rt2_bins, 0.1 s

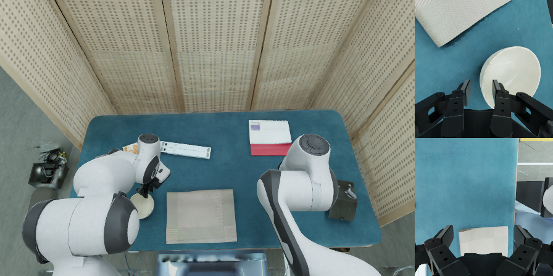R 327 -252 314, -2 0 -100, -100 0 2, 85. L 406 272 72, -31 17 -94, -81 47 35, 32. Camera 50 -13 1170, 50 2 -87, 0 -100 -2

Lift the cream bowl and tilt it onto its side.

0 128 128 128 128 128 128 0 127 129 126 128 128 128 159
